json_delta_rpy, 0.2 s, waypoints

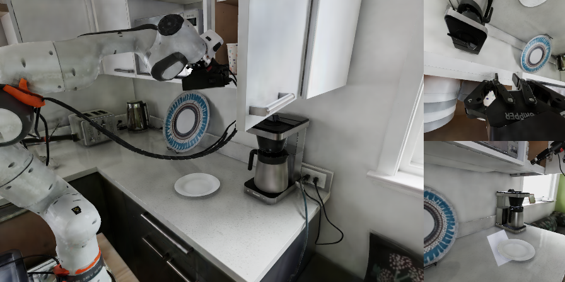R 580 -52 529, 81 28 -51, -40 91 -14, 40. Camera -80 -705 643, 64 68 -36, 72 -69 -2

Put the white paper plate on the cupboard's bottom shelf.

{"arm": {"position": {"x": -18.8, "y": 28.2, "z": -52.3}, "rotation": {"roll": -6.0, "pitch": 1.5, "yaw": -3.8}}}
